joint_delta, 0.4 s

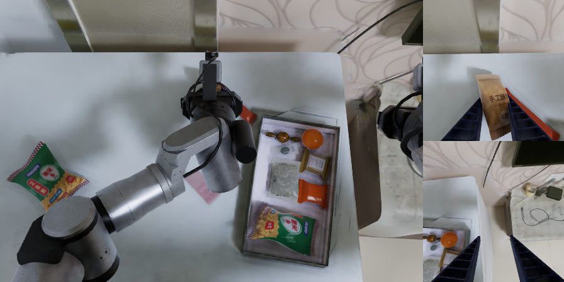R joints -39 -81 23 -105 -65 70 -51, 485 -389 160, 57 -5 -82, -9 -100 0, 50. L joints -72 8 -60 -53 11 63 16, 600 -33 42, 78 1 -63, 1 -100 -1, 37. Camera 133 -31 1027, 33 0 -94, 0 -100 0

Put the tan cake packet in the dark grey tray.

R500500500500500500500501 L493540470283552557553463
